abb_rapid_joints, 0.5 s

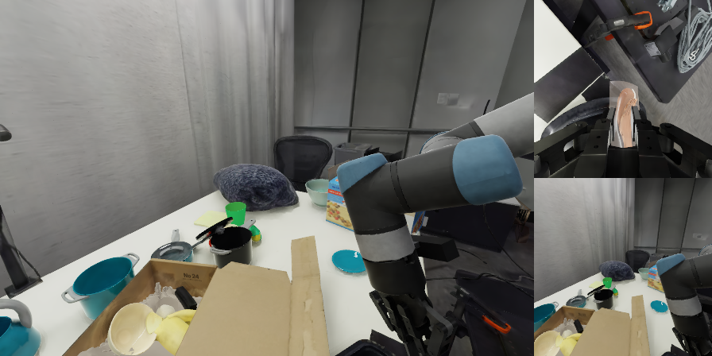R joints -185 -88 124 -99 -80 122, 324 149 87, -43 21 -88, -67 58 47, 16. Camera 394 445 444, 51 -79 -33, -84 -54 -2
MoveAbsJ [-184.8,-88.0,123.9,-98.8,-80.4,121.9], vmax, fine, tool0;
g_MoveTo 15.8;

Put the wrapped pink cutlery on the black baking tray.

MoveAbsJ [-178.0,-80.3,122.5,-106.2,-76.4,132.0], vmax, fine, tool0;
g_MoveTo 0.0;
